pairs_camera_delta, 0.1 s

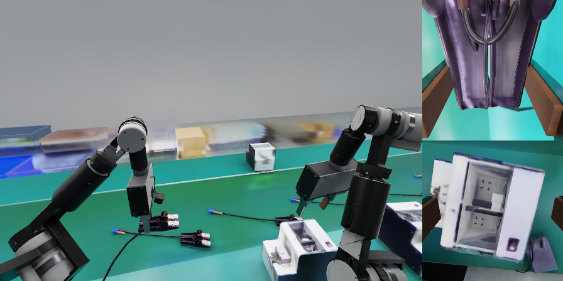R 289 194 576, -6 81 58, 95 -12 28, 74. L -186 243 595, 2 94 33, 16 32 -93, 45. Base. Camera 626, -2 -94 -34

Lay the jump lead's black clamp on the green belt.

R: position x=+0 y=+0 z=+0 rotation rx=+0.0 ry=+0.1 rz=+0.0 | L: position x=-46 y=-4 z=+27 rotation rx=-0.4 ry=+3.0 rz=+1.0 grip=-20 | base forward=+0 left=+0 turn_left=+0.0
